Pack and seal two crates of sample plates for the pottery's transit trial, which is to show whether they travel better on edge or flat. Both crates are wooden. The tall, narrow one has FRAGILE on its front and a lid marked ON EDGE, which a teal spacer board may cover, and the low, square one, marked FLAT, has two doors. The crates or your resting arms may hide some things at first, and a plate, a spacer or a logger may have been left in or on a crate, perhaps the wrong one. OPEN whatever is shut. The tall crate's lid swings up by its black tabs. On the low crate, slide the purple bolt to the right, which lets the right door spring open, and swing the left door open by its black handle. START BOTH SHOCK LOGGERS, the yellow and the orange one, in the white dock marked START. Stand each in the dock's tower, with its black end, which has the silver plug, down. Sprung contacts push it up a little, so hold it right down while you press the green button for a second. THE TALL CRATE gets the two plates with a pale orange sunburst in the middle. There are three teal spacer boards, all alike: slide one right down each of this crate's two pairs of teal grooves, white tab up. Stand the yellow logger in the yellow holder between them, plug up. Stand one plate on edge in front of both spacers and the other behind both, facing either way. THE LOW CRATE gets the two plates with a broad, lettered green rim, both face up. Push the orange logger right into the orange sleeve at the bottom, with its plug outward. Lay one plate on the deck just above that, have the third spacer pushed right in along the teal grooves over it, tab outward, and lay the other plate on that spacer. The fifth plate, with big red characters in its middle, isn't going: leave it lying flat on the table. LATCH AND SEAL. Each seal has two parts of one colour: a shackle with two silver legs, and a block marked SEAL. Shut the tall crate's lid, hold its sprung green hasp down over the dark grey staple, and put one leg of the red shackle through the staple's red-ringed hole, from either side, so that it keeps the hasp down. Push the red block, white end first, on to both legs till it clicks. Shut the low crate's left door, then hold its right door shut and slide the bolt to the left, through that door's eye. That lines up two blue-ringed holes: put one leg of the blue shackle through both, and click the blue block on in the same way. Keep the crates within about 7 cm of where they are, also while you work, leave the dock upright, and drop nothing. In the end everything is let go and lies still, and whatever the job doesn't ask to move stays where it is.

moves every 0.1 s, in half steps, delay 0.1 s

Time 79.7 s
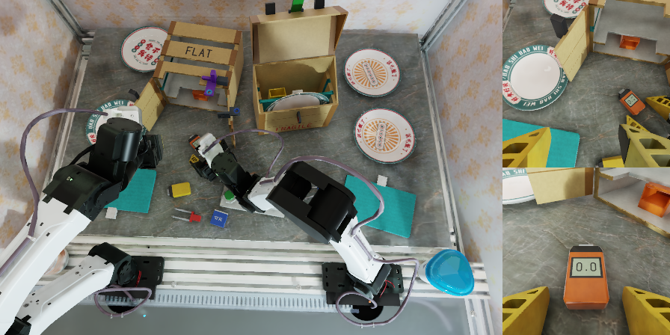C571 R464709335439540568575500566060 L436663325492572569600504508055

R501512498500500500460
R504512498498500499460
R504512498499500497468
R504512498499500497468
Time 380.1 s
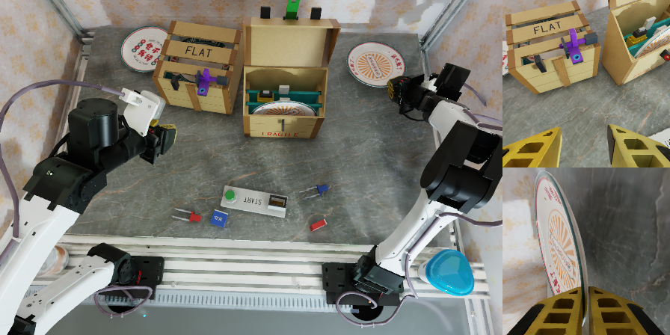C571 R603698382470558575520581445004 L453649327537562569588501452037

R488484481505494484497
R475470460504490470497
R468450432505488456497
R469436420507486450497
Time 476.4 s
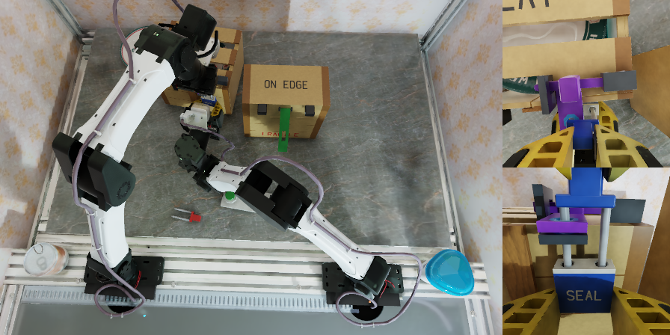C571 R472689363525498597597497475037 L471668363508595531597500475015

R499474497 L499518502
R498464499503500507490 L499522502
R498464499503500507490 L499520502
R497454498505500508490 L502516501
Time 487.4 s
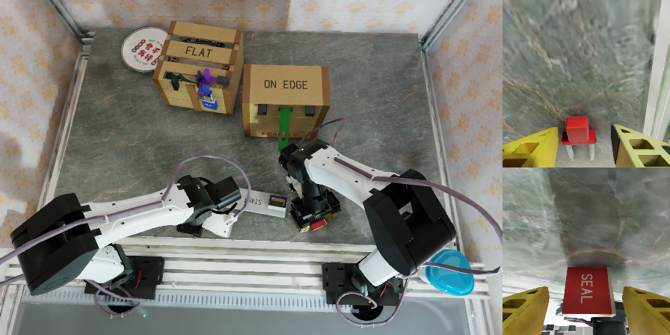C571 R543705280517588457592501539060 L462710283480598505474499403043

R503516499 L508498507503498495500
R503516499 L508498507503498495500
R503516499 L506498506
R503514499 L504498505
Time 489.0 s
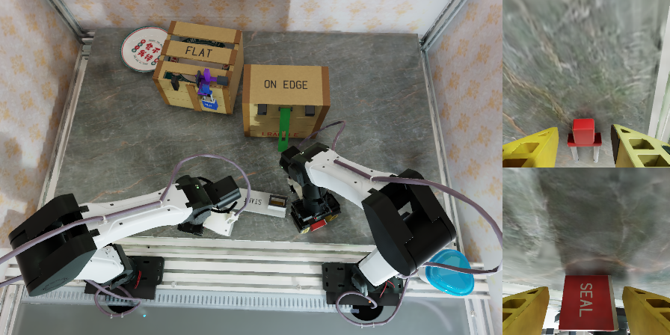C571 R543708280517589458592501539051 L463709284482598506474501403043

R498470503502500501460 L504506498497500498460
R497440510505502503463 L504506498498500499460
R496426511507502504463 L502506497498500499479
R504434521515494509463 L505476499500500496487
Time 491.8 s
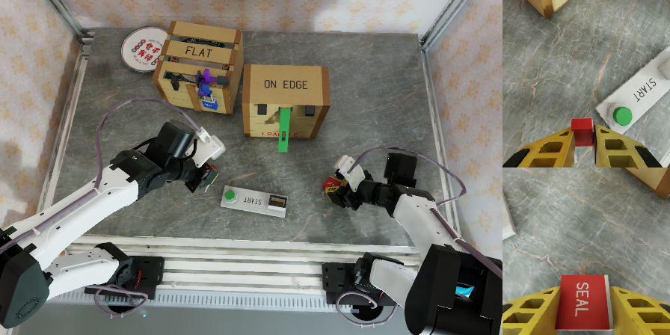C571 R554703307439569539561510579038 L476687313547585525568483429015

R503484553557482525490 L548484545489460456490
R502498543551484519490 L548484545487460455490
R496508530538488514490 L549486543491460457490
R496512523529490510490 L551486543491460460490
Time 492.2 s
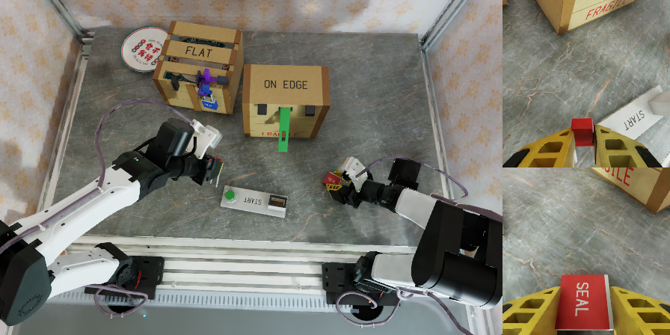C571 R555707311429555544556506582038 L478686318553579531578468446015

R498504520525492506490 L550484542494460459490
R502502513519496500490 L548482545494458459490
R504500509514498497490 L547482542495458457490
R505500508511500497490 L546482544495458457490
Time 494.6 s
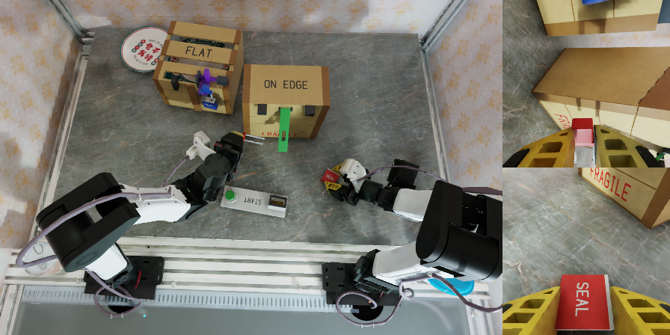C571 R555708313425547548553498585038 L490688337536533587515405529015

R496502500 L510466515516486477490
R494502499 L510476511513490482490
R494500499495498501490 L510488506511492486490
R494502499 L511492504509494489490
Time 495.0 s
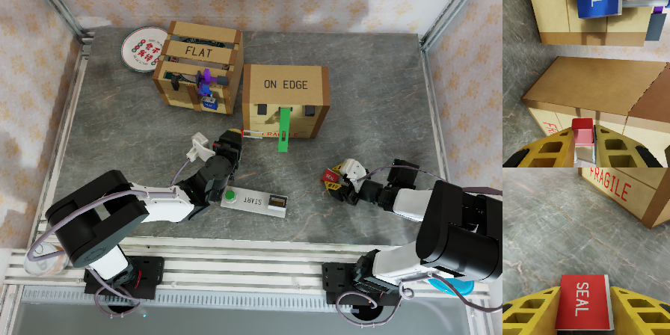C571 R555708313425547548553498585038 L489687339531527591508404526015

R494500499 L514490504509496489490
R493500500 L515488502509498489490
R493500500 L518486501509500489490
R496500500 L519488500508500491490
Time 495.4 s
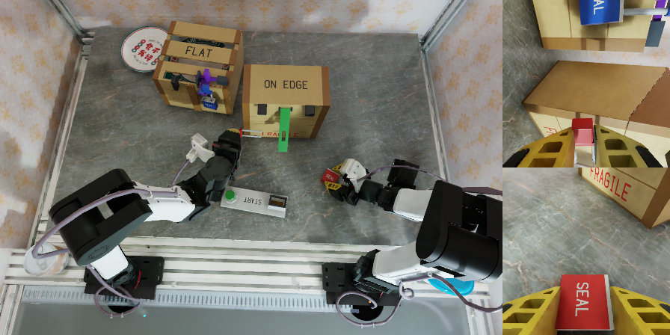C571 R555708313425547548553498585038 L488687339529526592507404526015

L519488500508502491490
L519490500506502490490
L518488501506502490490
L512484503505500491490
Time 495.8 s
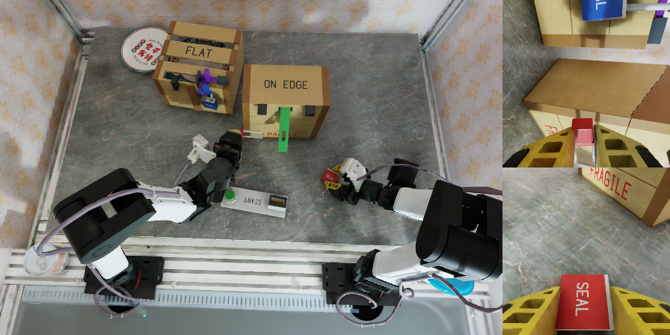C571 R555708313425547547553499585038 L489688339530526592506403525015

L510482503507500492490
L507484504505500496490
L504492505
hold
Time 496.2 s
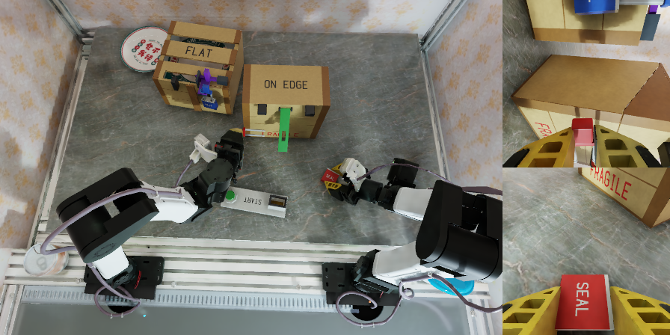C571 R555708314425547547553499585038 L490686339530522593502403522015

hold
L498504499
L498504499
L498504499
L498504499
L498504499
L498504499
L498504499
L498504499
L498504499
L498504499
L498504499
L498504499
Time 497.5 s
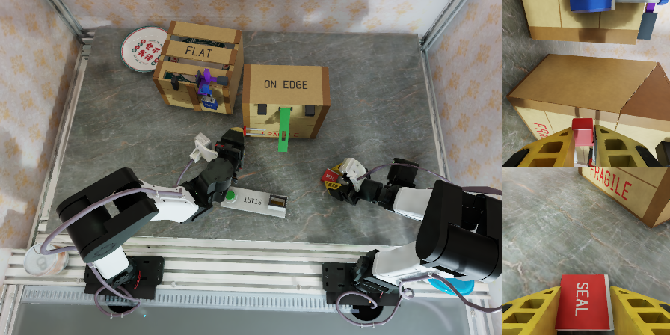C571 R555708314425547547553500585038 L491685339531521593502402522015

R503500507 L498504499
R508500514499500497490 L498504499
R506500513499500497520
R507500511499502497520
R506500506500502500518
R501496505
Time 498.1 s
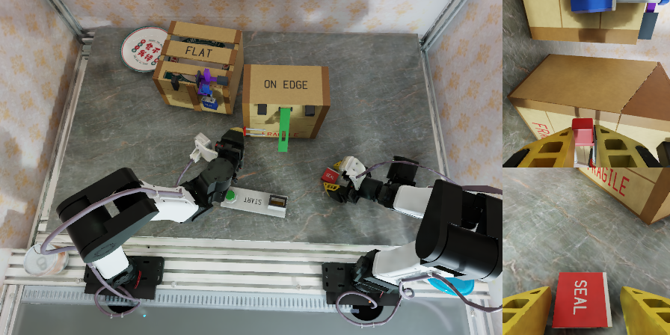C571 R555709315427550546553499585057 L490685339531522593503402522015

R501494505
R501494505
R505462503
R507432500507500504500
R500426488498510503500
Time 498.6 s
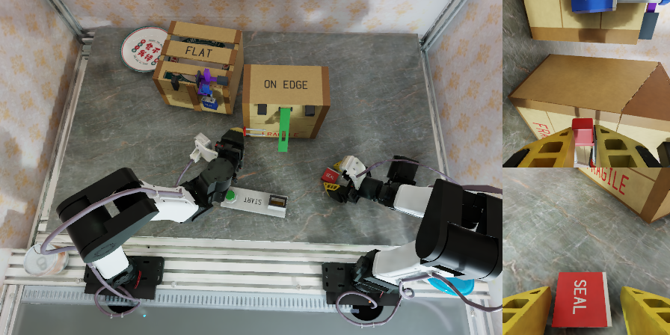C571 R555708315427550546553501585057 L490686339530522593503403522015

R493434477492520502500
R488458474485534502500
R485482470478546501500
R489492479481552500500
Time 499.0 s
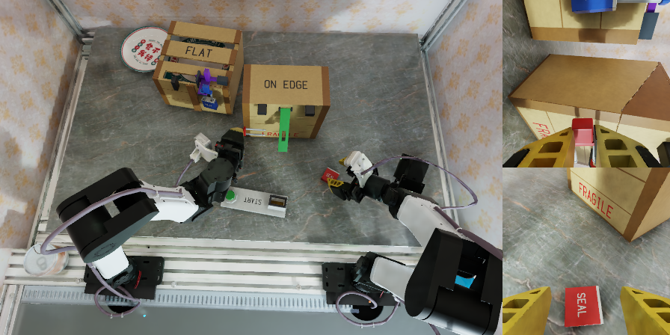C571 R555697313432552552561500579057 L490686339530522593503403522015

R503486499489558498500
R513482513497564498500
R517482518502566497500
R522484518504568498506
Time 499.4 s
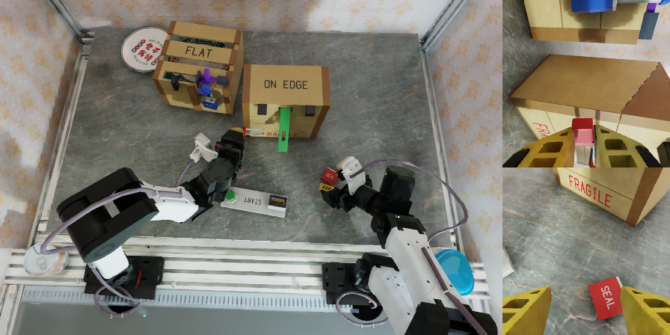C571 R551696309446558561577505564057 L490686339530522593503403522015

R527484521505570499506
R532484521508570498505
R534486521510572499500
R539488516511574497500
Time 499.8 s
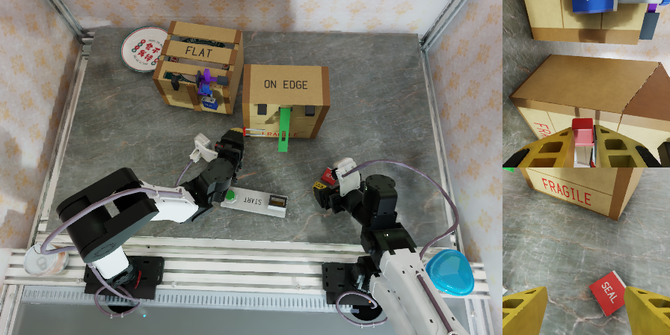C571 R550695308464560571590503543063 L490686339530522593503403522015

R542488516513576498500
R545480518517578499500
R545476518519580500500
R541474518521578503500
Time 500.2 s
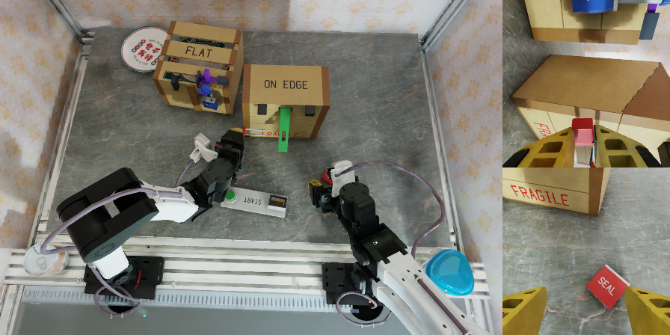C571 R550696308486561578598500518064 L490686339530522593503403522015

R533468520523576504500
R524458519527574509500
R517458518529572510500
R516468508526570511500
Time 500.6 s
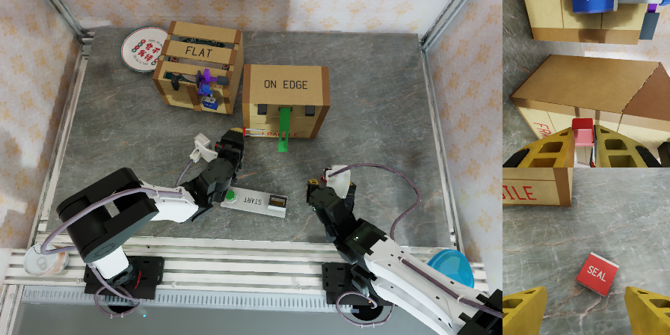C571 R551698307510562578599496491064 L490686339530522593503403522015

R519478500524568510500
R516484496522562506500
R514484497521554503500
R515482498518542501500
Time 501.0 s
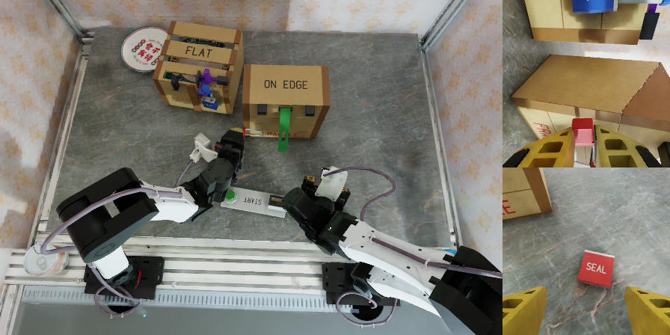C571 R549699307529560574594499465064 L490686339530522593503403522015

R516484500516532500500
R517488499513522498500
R514494499509516496500
R509496501509512496500
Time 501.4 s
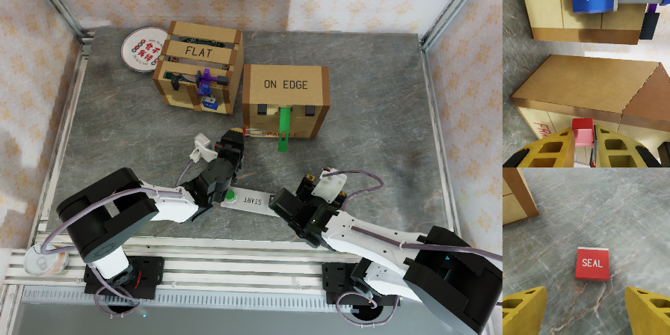C571 R550700306538560571588501452064 L490686339530522593503403522015

R507492504509510496500
R506488506509508496500
R508482507509506496500
R508482507509504496500
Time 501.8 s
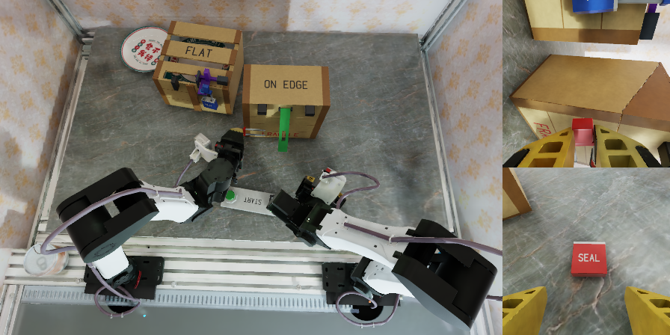C571 R550702305540560569586501449064 L490686339530522593503403522015

R508482507509502493500
R508482507509502493500
R508484507509502493500
R504486505507502497500
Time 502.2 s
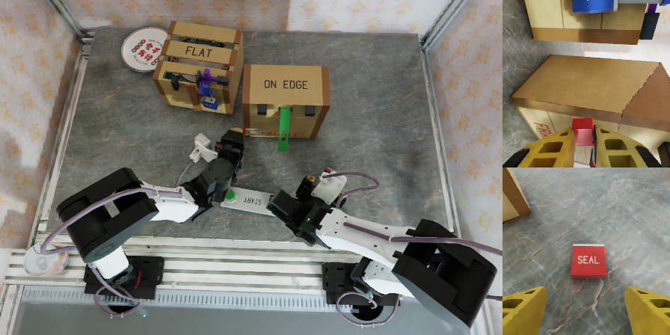C571 R550701305541559569586501448064 L490686339530522593503403522015

R502490504
R501494503
hold
hold
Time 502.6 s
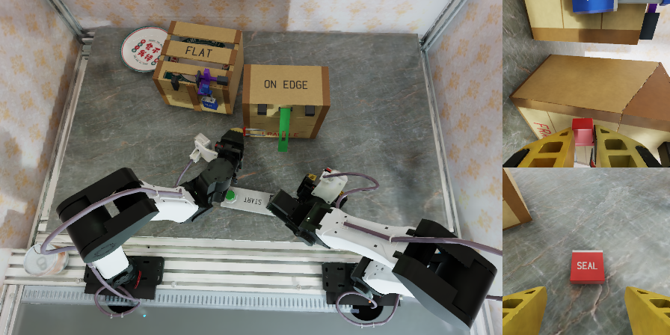C571 R551700306543557570585501448064 L490686339530522593503403522015

hold
R503514511500498504500
R507526520499496506500
R507534523499494506500
R512540519497494505500
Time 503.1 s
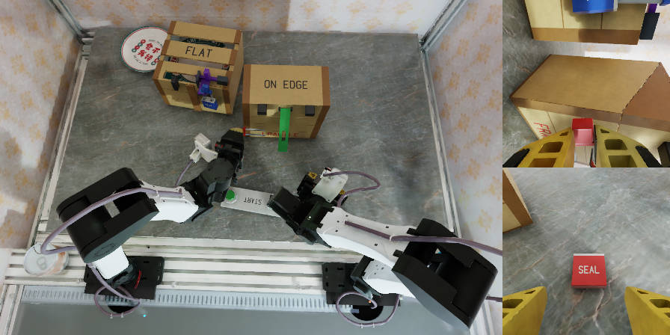C571 R551700308543556571585502448064 L490686339530522593503403522015

R505540515497492505500
R502540513494494506500
R503538511494494506500
R502536508494494506500
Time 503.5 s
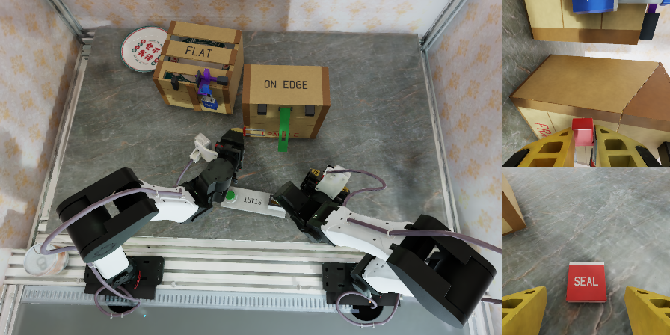C571 R554703310543555572585502448064 L490686339530522593503403522015

R504534505495496504500
R506534506495498501500
R507532504494500499500
R506528501
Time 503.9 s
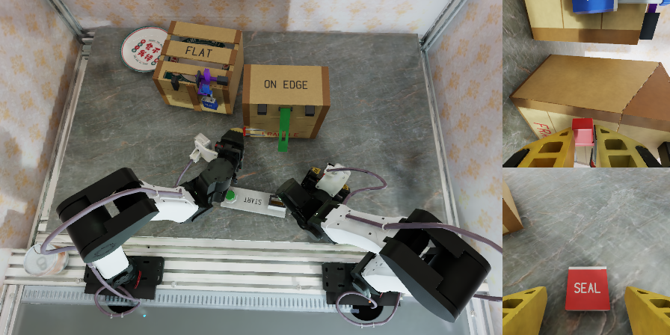C571 R555705312543555572585501447064 L490686339530522593503403522015

R502522501
R499518502
R499516502
R500516500
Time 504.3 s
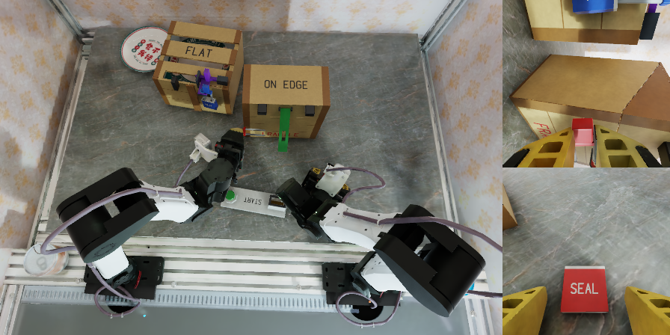C571 R555706312544555571585500447064 L490686339530522593503403522015

R500516500
R500516500
R499514497
R500512496
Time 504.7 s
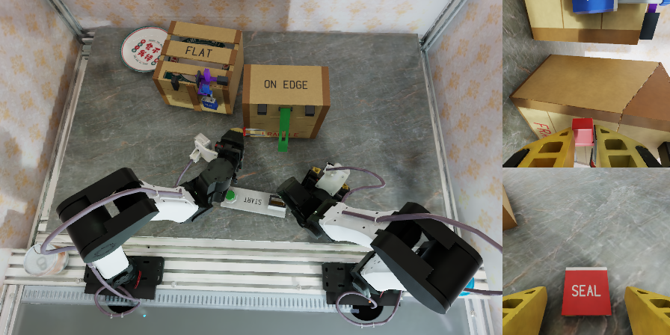C571 R555707313544555571585500447064 L490686339530522593503403522015

R500508496
R500504496
R501502498
hold
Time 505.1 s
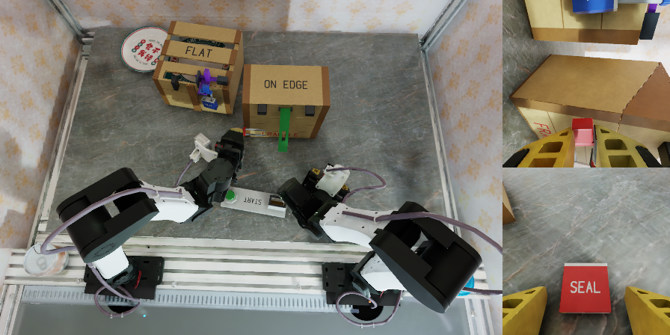C571 R555708312543556571585501448064 L490686339530522593503403522015

hold
R498504499
R498506499
R498506499501498498460
R497502501503498499460
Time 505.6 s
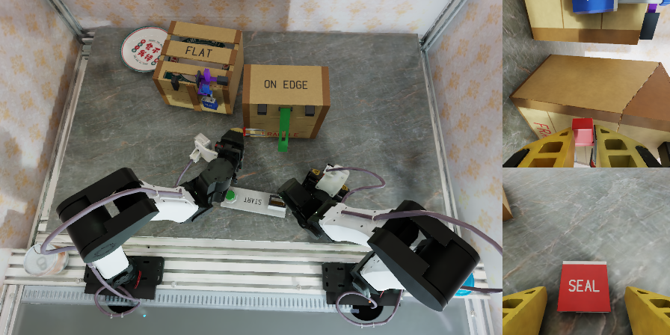C571 R555709312543557570585500448055 L490686339530522593503403522015

R496500502503500502460
R496498502502500501464
R496498502502500501464
R496498502502500501464
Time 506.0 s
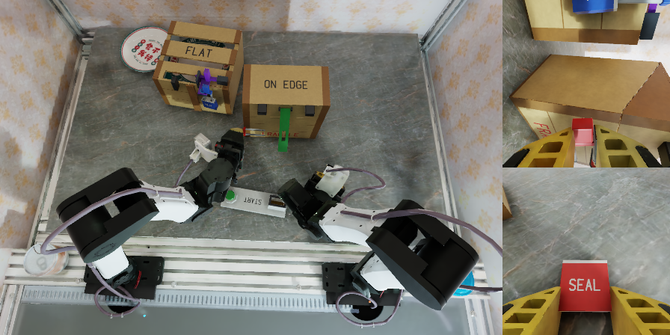C571 R555709312543557570585500448037 L490686339530522593503403522015

R495466504
R496432507
R487404511508492491490
R477390514512484479490
R476398513514478462490
R475402515518476450490
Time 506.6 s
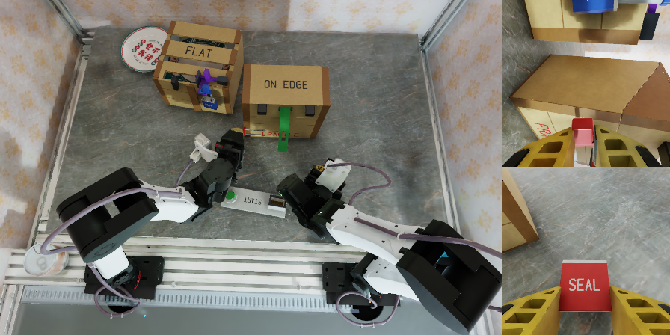C571 R552698314539553575588503452037 L490686339530522593503403522015

R480412514516476447490
R486418512516476447490
R478414517520476451490
R474412517522474455490
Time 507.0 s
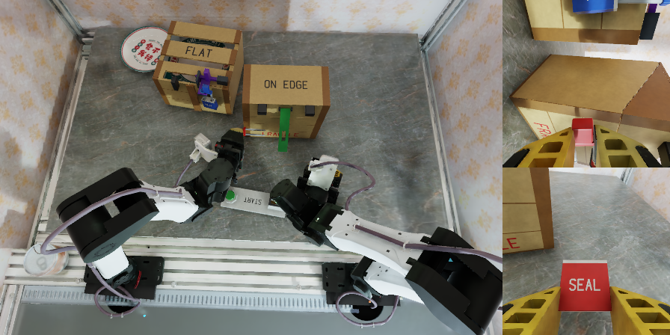C571 R548690315538541583592481466037 L490686339530522593503403522015

R471414517521474457490
R468412518522476460490
R462420521520474459490
R457430521518470459490
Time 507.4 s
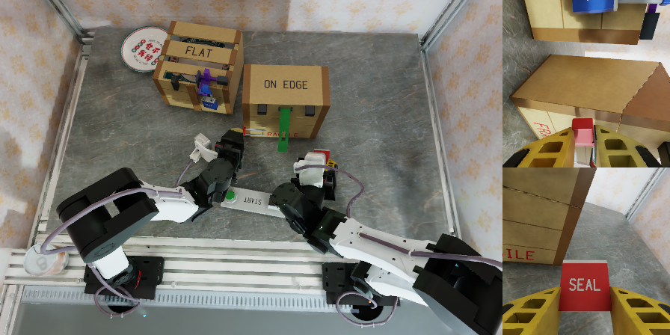C571 R543682317532528591590462480037 L490686339530522593503403522015

R466434522518472459490
R471436525518474459490
R465440523516470461490
R459440522518466462490
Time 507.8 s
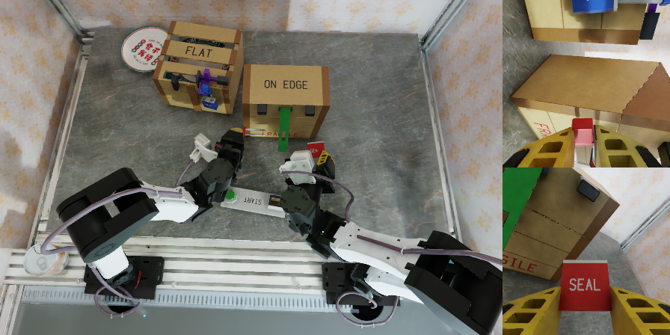C571 R539676320523516596580440490037 L490686339530522593503403522015

R457442521517464464490
R456444523517464464490
R454444522517462464490
R453448521518460462490
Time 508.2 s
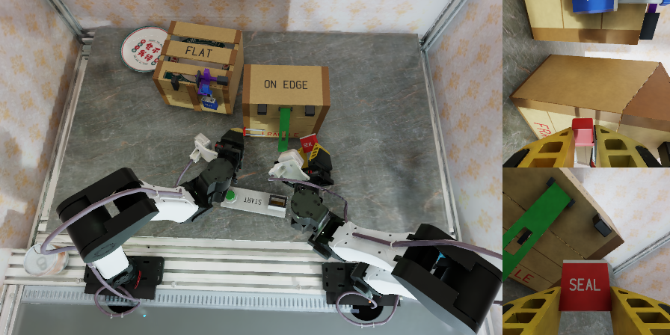C571 R535672322513509599568427498037 L490686339530522593503403522015

R454446519520460463490
R452444518522458464490
R450428517526458469490
R449414516529458471490
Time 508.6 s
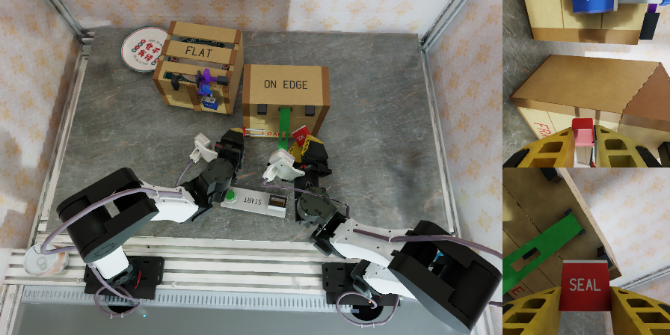C571 R530668325499504600551414504037 L490686339530522593503403522015

R449420516527458470490
R450424514527458467490
R450432514525458466490
R450440514522456464490
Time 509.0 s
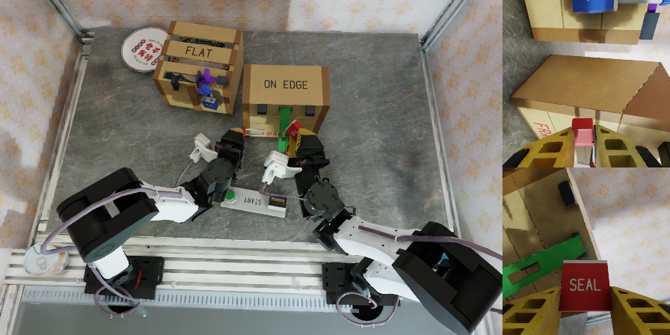C571 R527665328483501599531405506037 L490686339530522593503403522015

R451442512520456463490
R453444512520456463490
R454444510521458466490
R455446508521458466490
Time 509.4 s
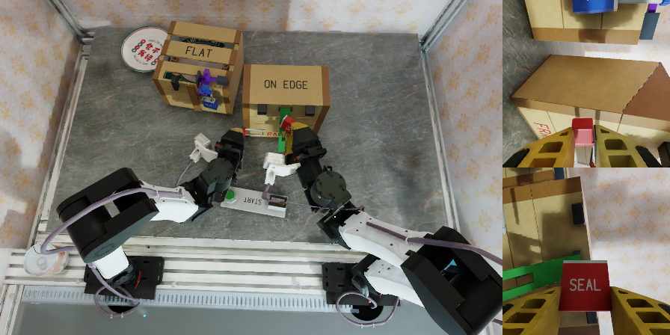C571 R523664330468503595510401506037 L490686339530522593503403522015

R459448506521460466490
R462446505521460468490
R469444505522462471490
R471444506521464473490
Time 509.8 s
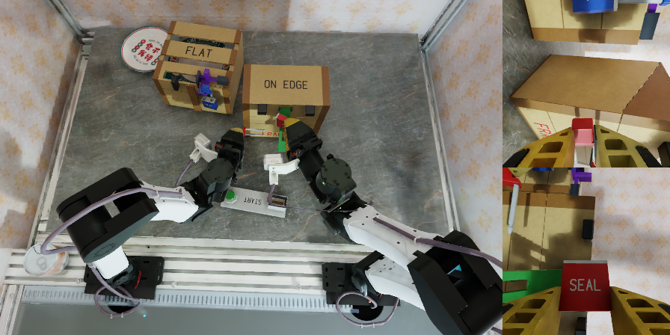C571 R521663332455507589491401504037 L490686339530522593503403522015

R477450503520470479490
R479456499517476487490
R483464497516480493490
R486464501514484497490
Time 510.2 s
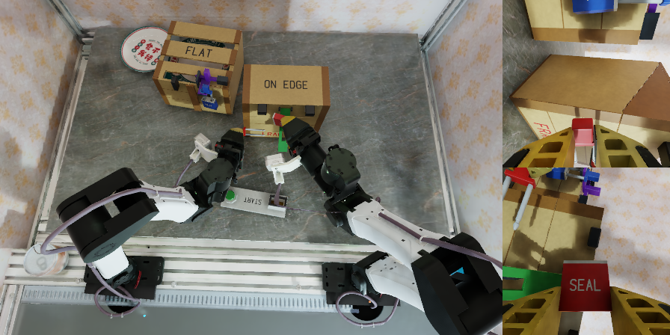C571 R519664333447511584478402500037 L490686339530522593503403522015

R489460503513488501490
R489460503512490503490
R489460503511490504490
R489460503511492504490
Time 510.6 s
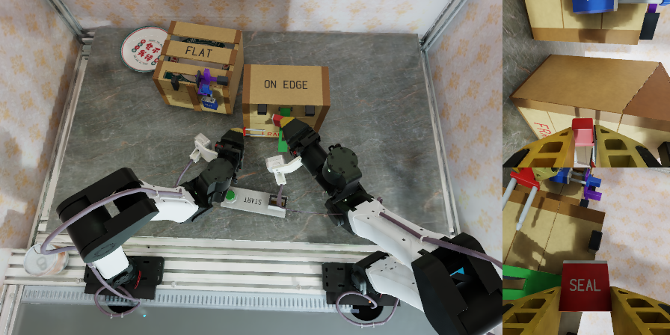C571 R519664333445512583476403498037 L490686339530522593503403522015

R489460503511492504490
R489460503511492504490
R491462504509494505490
R493468503509496505490
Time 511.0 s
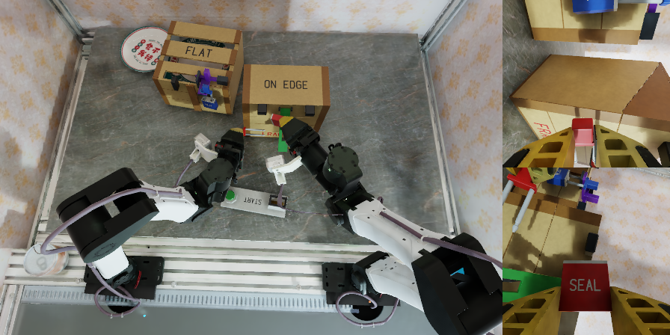C571 R518663333443510582476403496037 L490686339530522593503403522015

R497478501505498503490
R501486498
R503488499
R503488499
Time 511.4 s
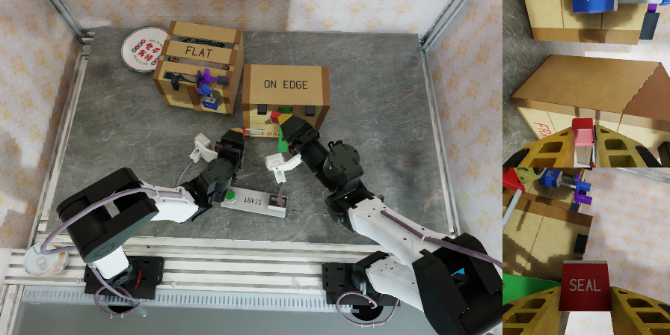C571 R518661334442509581477403494037 L490686339530522593503403522015

R500490500
R500492500
R500496500
hold
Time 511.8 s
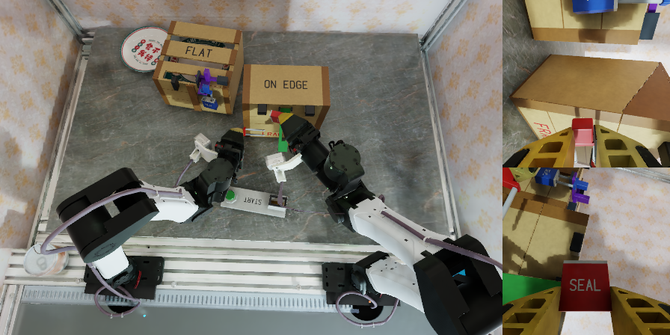C571 R518660334442508581478403493037 L490686339530522593503403522015

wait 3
R511524502498500499490
R521550501495498497490
R531560502
R533576499493498496490
R524578498493498496490
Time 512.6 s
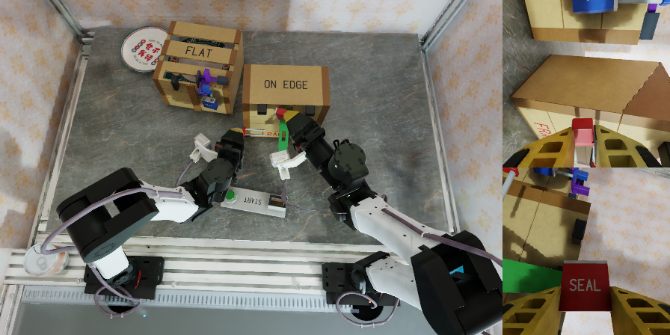C571 R522661335443506582478403492037 L490686339530522593503403522015

R517570499
R511566513
R512574526491500495490
R513572524488504493490
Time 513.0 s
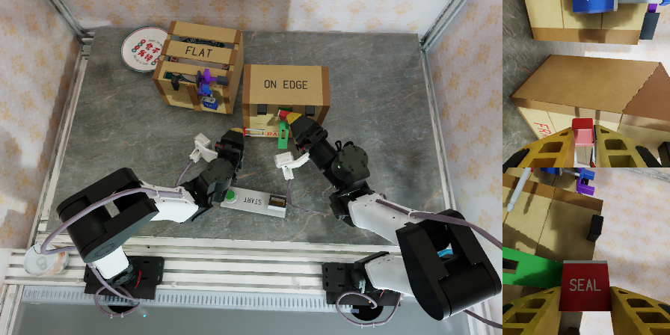C571 R523665337440502580480403487037 L490686339530522593503403522015

R513566517484506492490
R516556512484508492490
R518546513488510493490 L513500501498498499490
R518546513486510492490 L522502502497496498490
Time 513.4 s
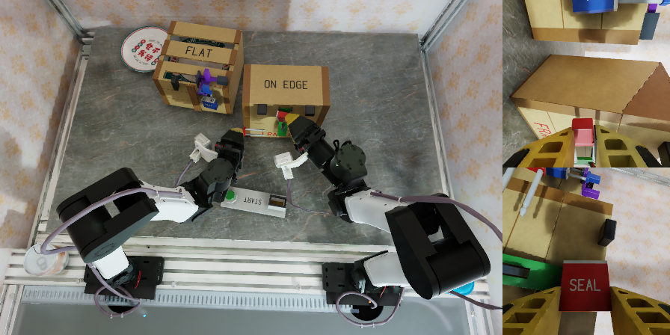C571 R522668338439502579480403487037 L490686339530522593503403522015

R518546513488510493490 L531502502497496498490
R519540511488510493490 L530502504497494498490
R517532510490508494490 L522504506497492501490
R513518505493506496490 L516506508497492501490
